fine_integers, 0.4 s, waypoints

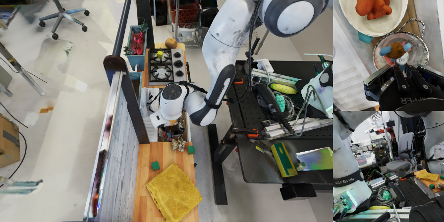R 591 69 -44, 0 0 -100, -94 34 0, 18. Camera 589 478 815, 3 -54 -84, -100 -5 0
59086,6906,-4427,-18101,25653,62,1766

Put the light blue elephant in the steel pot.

58838,6881,-4246,-18164,25631,81,0
